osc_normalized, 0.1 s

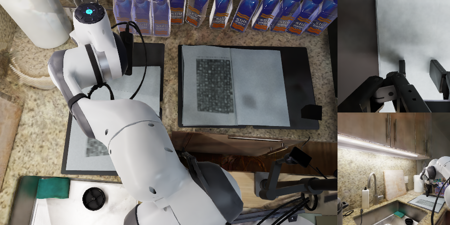R 678 426 21, 0 13 -99, -100 1 0, 31. Camera 302 212 850, 28 -2 -96, 0 -100 2

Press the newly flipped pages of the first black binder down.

[-0.003, -0.001, 0.004, 0.000, 0.000, 0.000, 0.24]
